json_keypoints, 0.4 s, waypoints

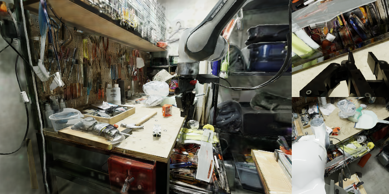R 431 -124 70, 2 1 -100, 27 96 1, 30. Camera 297 484 252, 47 -87 -17, -88 -47 -1
{"arm": {"points": [427.8, -125.0, 189.7, 424.1, -148.4, 69.4, 437.4, -100.3, 70.0]}}

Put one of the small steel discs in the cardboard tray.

{"arm": {"points": [460.3, -102.2, 192.5, 466.0, -126.3, 72.4, 454.5, -77.7, 72.5]}}
